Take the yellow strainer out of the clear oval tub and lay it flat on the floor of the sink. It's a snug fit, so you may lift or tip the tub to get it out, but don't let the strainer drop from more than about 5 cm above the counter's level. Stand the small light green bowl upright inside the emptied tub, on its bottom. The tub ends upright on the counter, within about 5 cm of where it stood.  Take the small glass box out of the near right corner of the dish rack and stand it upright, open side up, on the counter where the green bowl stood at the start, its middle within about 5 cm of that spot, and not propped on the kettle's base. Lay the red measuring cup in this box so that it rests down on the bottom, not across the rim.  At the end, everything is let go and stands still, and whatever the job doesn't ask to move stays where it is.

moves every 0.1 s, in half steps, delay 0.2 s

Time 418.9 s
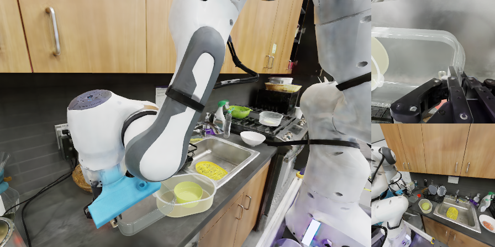C519 R457609344499597523425515436007e538461336

R491578478496506495493
R491572484497504497493
R492566488
R494560489
R495552491
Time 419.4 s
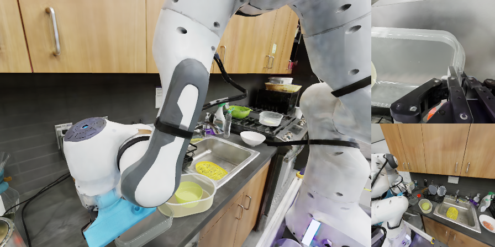C519 R455622341500598521424514436007e530469334

R496544493
R496536495
R498532494
R498532494
R500532494
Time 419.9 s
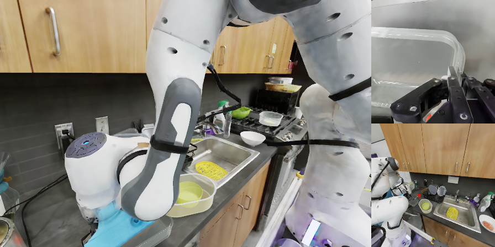C519 R455628341500598521424514436007e526474334

R501532496
R501526496
R501520496
R501516496
R501512496
